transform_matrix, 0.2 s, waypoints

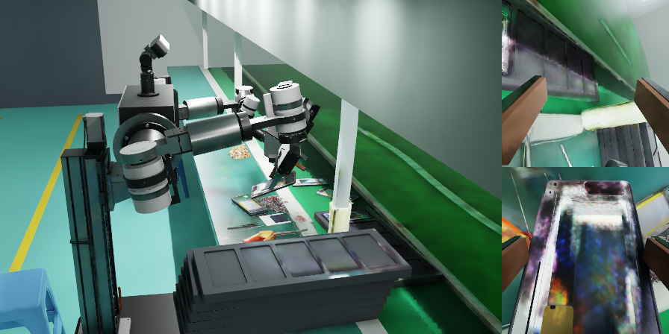R 404 -31 183, -41 23 -88, 20 97 16, 73. L 528 36 221, 67 -65 -35, -6 -53 85, 55. Camera 84 -1769 878, 13 93 -34, 99 -14 0
right matrix: -0.888 0.201 -0.414 0.404 0.110 0.966 0.234 -0.031 0.447 0.162 -0.880 0.183; gripper: 0.073
left matrix: 0.738 -0.064 0.672 0.528 0.546 -0.528 -0.650 0.036 0.397 0.847 -0.355 0.221; gripper: 0.055

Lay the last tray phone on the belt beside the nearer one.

right matrix: -0.888 0.202 -0.413 0.404 0.110 0.966 0.234 -0.030 0.447 0.163 -0.880 0.183; gripper: 0.058
left matrix: 0.782 -0.197 0.592 0.521 0.402 -0.567 -0.719 0.045 0.477 0.800 -0.364 0.209
